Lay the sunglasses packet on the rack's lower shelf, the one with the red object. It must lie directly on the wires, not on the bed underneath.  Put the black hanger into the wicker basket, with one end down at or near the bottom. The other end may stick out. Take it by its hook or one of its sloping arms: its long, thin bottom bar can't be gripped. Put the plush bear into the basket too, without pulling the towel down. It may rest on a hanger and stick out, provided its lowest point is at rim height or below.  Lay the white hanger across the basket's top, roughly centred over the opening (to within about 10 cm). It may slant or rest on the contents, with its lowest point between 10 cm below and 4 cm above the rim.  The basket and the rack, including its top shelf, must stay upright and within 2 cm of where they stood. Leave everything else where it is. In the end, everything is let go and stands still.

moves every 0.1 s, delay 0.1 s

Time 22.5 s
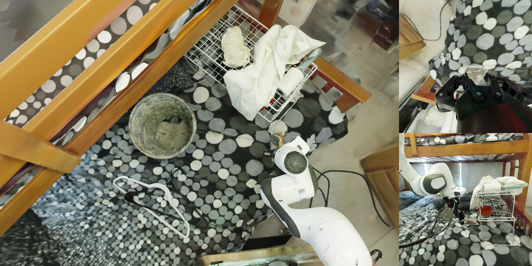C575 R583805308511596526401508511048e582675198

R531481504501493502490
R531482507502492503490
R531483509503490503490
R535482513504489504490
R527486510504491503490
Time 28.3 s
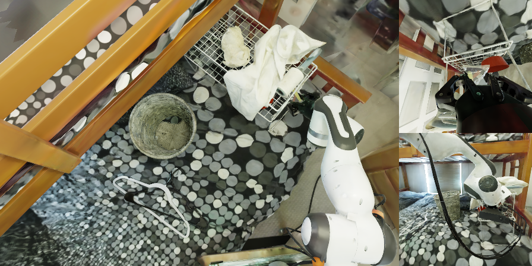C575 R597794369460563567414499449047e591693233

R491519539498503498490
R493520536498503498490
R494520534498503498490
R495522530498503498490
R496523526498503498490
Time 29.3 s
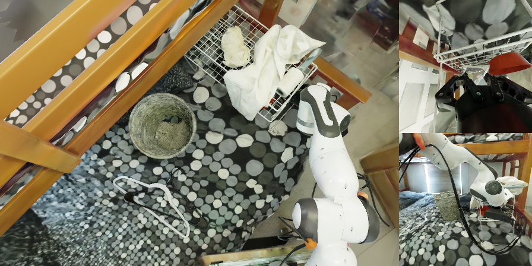C575 R591800382460563567414499450047e589704243

R500520513499502498490
R501519513499502498490
R501516512499503498516
R502514511499503498516
R501512511499502498516
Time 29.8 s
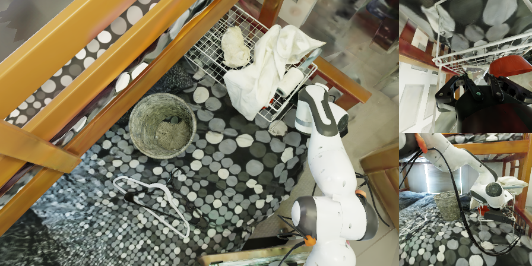C575 R591803383460563566414498450050e589705244

R501511510499502498511
R501511510499502498500
R501512509499502498500
R501511508499502498500
R500509506
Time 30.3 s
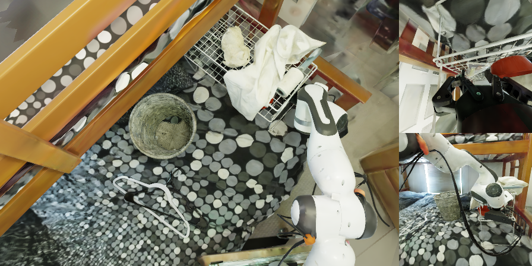C575 R591805385462564567413499451063e589707245

R500504504
R501500502
R501498500
R501497499
R501498498
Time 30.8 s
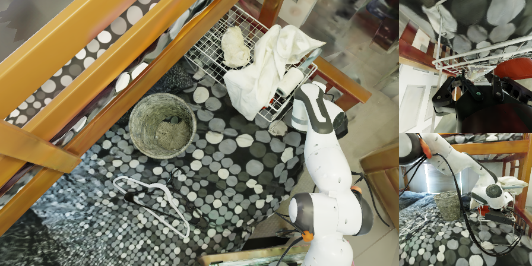C575 R591806386463564567413500452063e589709247

R501499497
R501499497
R501499497
R501499497
R501499497
R500499497
R500499497
R500499497
R500499497
R499499497
R499499497
R499499498
R499499498
hold
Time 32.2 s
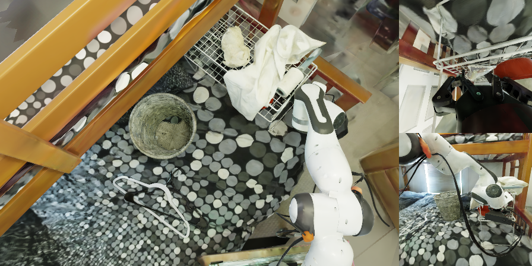C575 R591806386463564567412500452063e589709246

hold
hold
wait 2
R506489489
R512478477
R518474465498500499494
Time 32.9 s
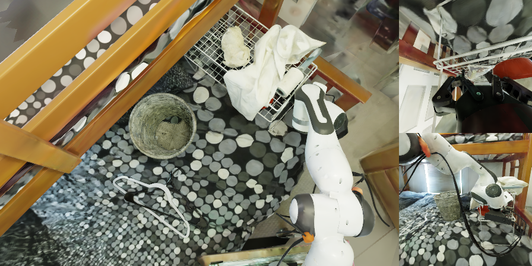C575 R592805384463565567412500452063e589706244

R521474457495499499494
R518478455494499499495
R515486452491499500489
R514493450488499500489
R513497449486500499490
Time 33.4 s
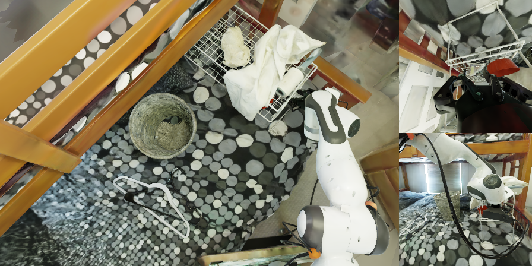C575 R600798372466569563412500452051e590696236

R509498461489500500500
R497500462491500499492
R485502461491500499492
R478504457490499498493
R481502466492500498500
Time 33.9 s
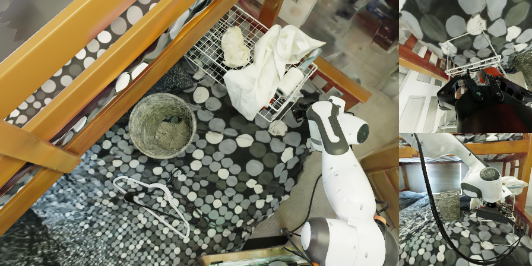C575 R601799355467579552413495451038e589689228

R479501468493500497496
R477502469494501496500
R473505467494501496500
R479503475496501496500
R477503476496501496500
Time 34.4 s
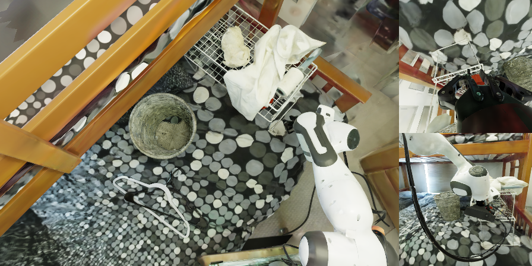C575 R593801343467584544414493449034e586684221

R476503476497501495500
R472504473496501495500
R477502480497502496500
R474501480498502496500
R472502480498501496500
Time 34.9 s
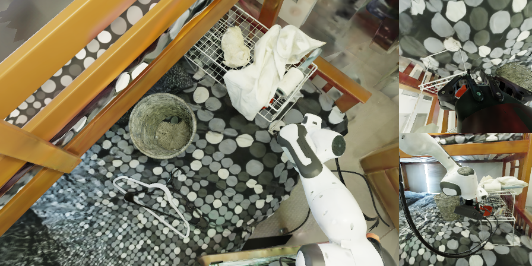C575 R583805332470587538415493448034e582681216

R468503477497501495500
R474501483498501496500
R472501483499501496500
R471502482499501496500
R468503479498501496500
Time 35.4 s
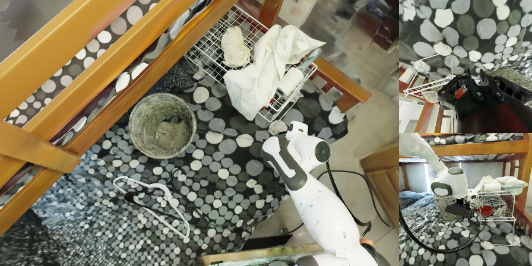C575 R571808322473591533415494447034e579679211

R474501485499502497500
R472501485499501497500
R470501485499501497500
R466503482499501496500
R471501488500501497500
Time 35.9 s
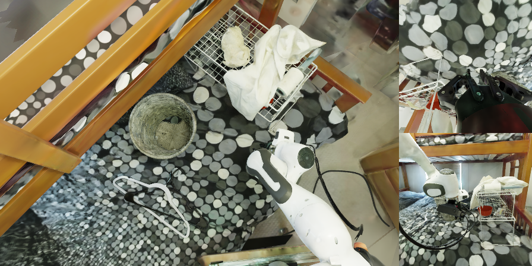C575 R559811313476593527416495446034e577678208

R469501487500501497500
R468502486500501497500
R465503483499501497500
R471501488
R469501488500502498500
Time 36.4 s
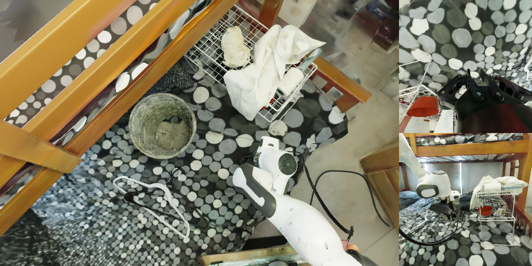C575 R547814304480595523417496444034e574677205

R467501488500501497500
R462503485500501497500
R468501490
R466502488500501499500
R465502488500501498500
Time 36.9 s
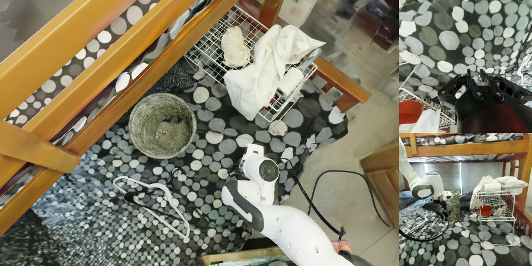C575 R536817296483597519418497443034e572677204

R461503485499501498500
R467502490
R466504489500501499500
R464505488499501499500
R459507485498501498500
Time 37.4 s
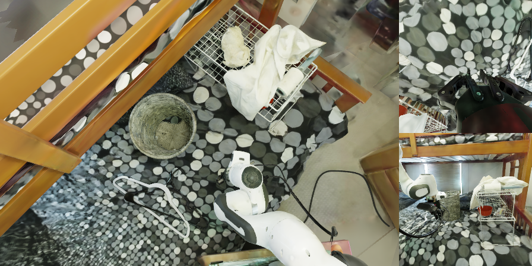C575 R525819288486598517418498442034e570677203

R465506490
R464509489498501498500
R463510487497501498500
R458512485496501497500
R464510490497501498500
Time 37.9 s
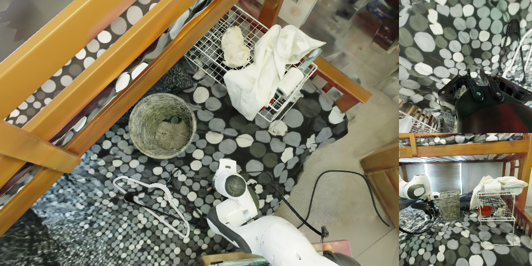C575 R515821280488598515419499441034e567677203

R461510491497501498500
R459511491496501497500
R454512488496500497500
R460510493497501498500
R459511492497501497500
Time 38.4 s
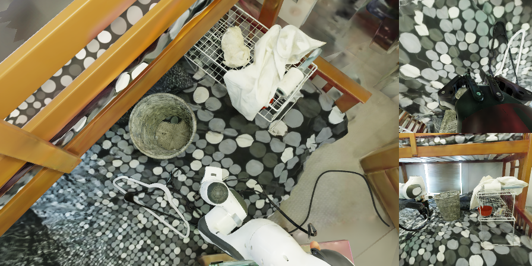C575 R503824272491599511420499440034e563679203

R458512490496501497500
R453513487496501496500
R459511491497501497500
R458512491497501497500
R457513489496500497500
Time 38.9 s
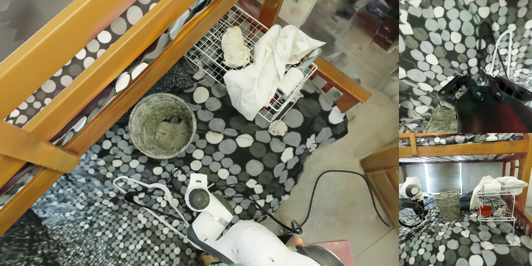C575 R491827264494600507421500439034e557681205

R455513488496500497500
R459512491497501497500
R462511492497501497500
R466511494497501497500
R468510496498501498500
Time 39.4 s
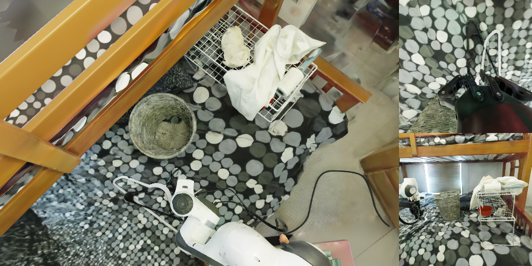C575 R481829257497600503422500437034e551684206

R470509497498502498500
R473508498498502498500
R476507499499502498500
R478507500
R479507500499501498500
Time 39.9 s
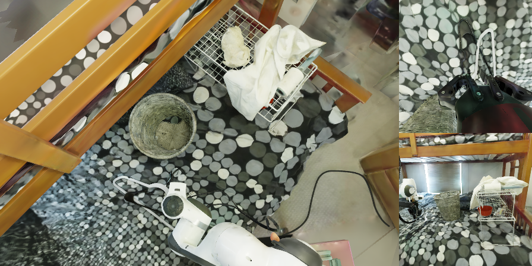C575 R475831254498600501423500437034e548686207

R480507500
R479506501
R481506502
R484505503
R486505504
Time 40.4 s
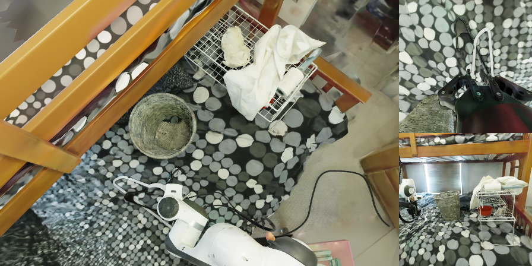C575 R472832252499600501423500436034e546687208

R488504504
R488504504
R488504504
R489503504
R491503503
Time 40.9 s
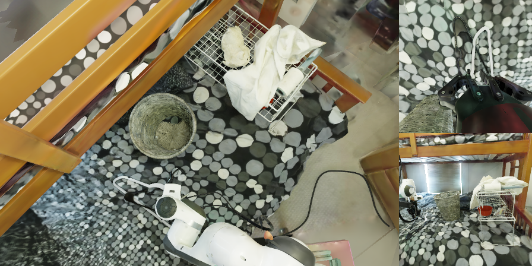C575 R470832252500600501422500437034e545688208

R495502503
R498501502
hold
R502498500
R502498500
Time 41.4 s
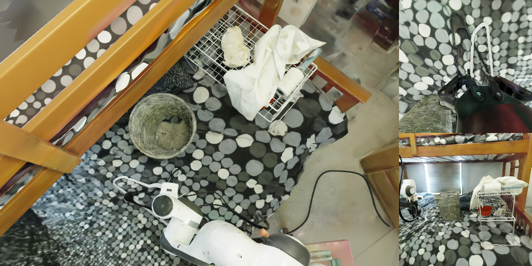C575 R468833253500600500422500437034e543690210

R502498500
R502498500
R502498500
R502498500
R502498500
R502498500
R501513501
R501526502500499500500
R500529502
R497535502
R493535503
R491530504
R490526505
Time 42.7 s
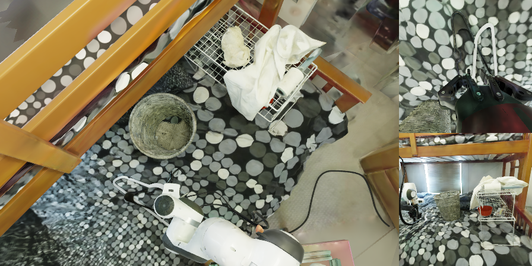C575 R470842253502600499423501437034e540693212

R490523505
R490518504
R490517504
R491516504
R491516504
